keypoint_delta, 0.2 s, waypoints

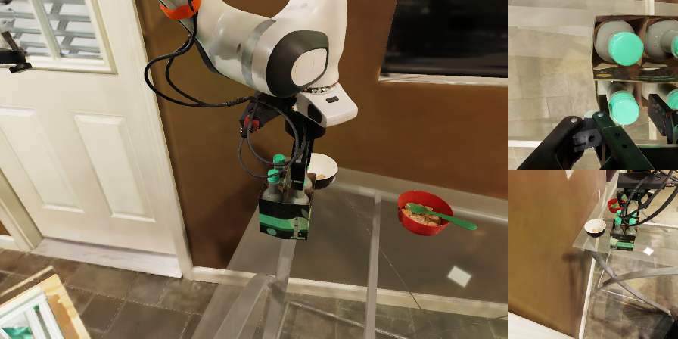R 87 422 511, -2 100 1, 27 -1 96, 43. Camera 585, -1 62 79, 100 1 0

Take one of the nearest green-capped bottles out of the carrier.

R496501497502500491504502500
